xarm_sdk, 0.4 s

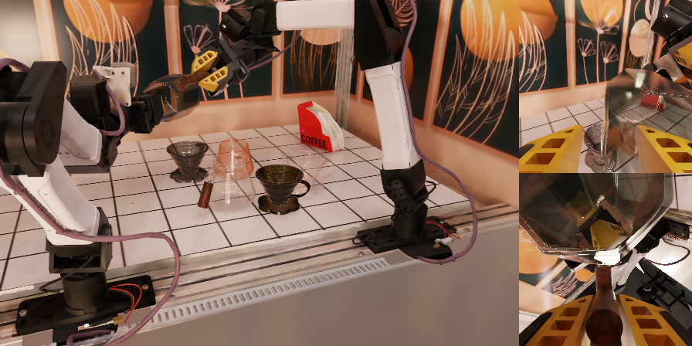R 268 46 294, -36 89 -28, -50 -44 -75, 19. L 293 156 246, 80 -58 11, -59 -80 7, 42. Camera -615 256 467, 86 -33 -39, -36 -93 1
right.set_servo_cartesian([267.9, 46.0, 294.0, -110.3, 37.4, 9.5])
right.set_gripper_position(178)
left.set_servo_cartesian([292.6, 155.8, 245.9, 31.7, -82.2, 112.1])
left.set_gripper_position(380)

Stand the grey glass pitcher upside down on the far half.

right.set_servo_cartesian([330.0, 0.5, 288.6, -125.2, 20.6, -2.1])
right.set_gripper_position(0)
left.set_servo_cartesian([278.3, 167.7, 233.6, 45.7, -83.6, 98.1])
left.set_gripper_position(384)
